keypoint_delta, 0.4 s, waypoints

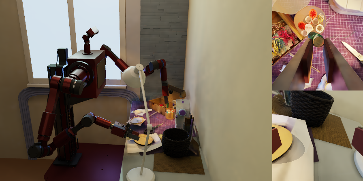R 4 748 1285, 93 35 -12, 0 -30 -95, 92. L 220 713 1723, 13 99 -1, -8 0 -100, 14. Camera 852, 0 34 94, 100 0 0

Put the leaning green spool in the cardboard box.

L490512621557475457547490447
